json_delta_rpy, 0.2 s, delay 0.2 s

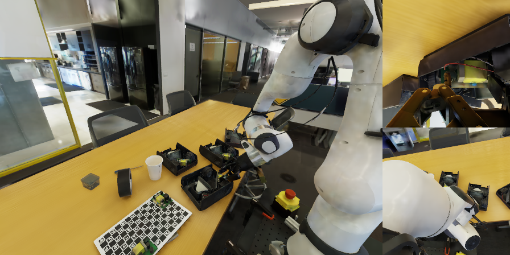R 392 -101 65, 60 38 -70, -54 84 -1, 49. Camera 117 462 603, 59 -68 -42, -74 -67 4

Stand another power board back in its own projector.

{"arm": {"position": {"x": 3.1, "y": 11.4, "z": 21.6}, "rotation": {"roll": -1.5, "pitch": 2.1, "yaw": 1.6}}}
